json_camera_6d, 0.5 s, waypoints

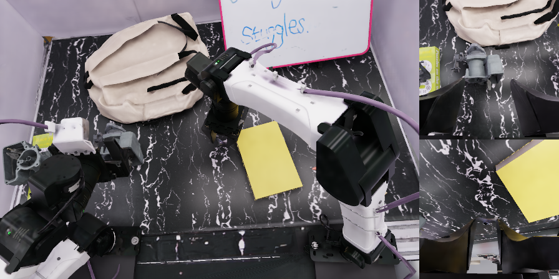R 33 -3 675, 8 36 93, 94 30 -19, 37. L -242 28 612, 2 -66 75, 99 -8 -9, 82. Camera 717, -8 -36 -93
{"right": {"position": [0.033, -0.003, 0.675], "rotation": [0.344, -0.886, 0.311, 0.936, 0.297, -0.189], "gripper": 0.037}, "left": {"position": [-0.242, 0.028, 0.612], "rotation": [-0.123, -0.747, -0.653, 0.992, -0.082, -0.092], "gripper": 0.082}}

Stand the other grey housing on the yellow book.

{"right": {"position": [0.032, -0.007, 0.661], "rotation": [0.361, -0.878, 0.315, 0.929, 0.311, -0.199], "gripper": 0.000}, "left": {"position": [-0.255, 0.054, 0.640], "rotation": [-0.061, -0.832, -0.552, 0.996, -0.089, 0.024], "gripper": 0.081}}
